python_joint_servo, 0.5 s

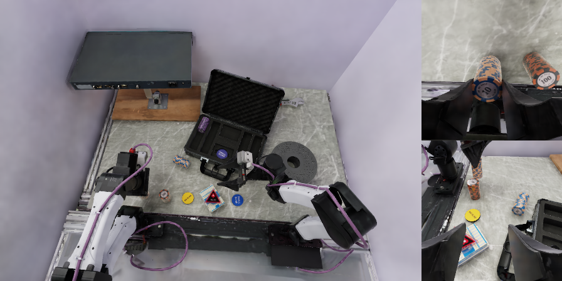R joints 35 85 21 59 -57 -4, 182 -4 155, -4 100 -5, 100 4 0, 61. L joints -2 42 34 -63 -1 -3, 121 303 92, 32 1 -95, 3 -100 0, 40. Camera -86 30 956, 46 1 -89, 6 -100 2
right.servo_j([0.613, 1.487, 0.363, 1.034, -0.991, -0.065])
right.gripper.move(0.061)
left.servo_j([-0.029, 0.732, 0.586, -1.098, -0.019, -0.056])
left.gripper.move(0.040)

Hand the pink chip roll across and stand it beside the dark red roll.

right.gripper.move(0.062)
left.servo_j([-0.040, 0.712, 0.475, -0.994, -0.015, -0.071])
left.gripper.move(0.025)
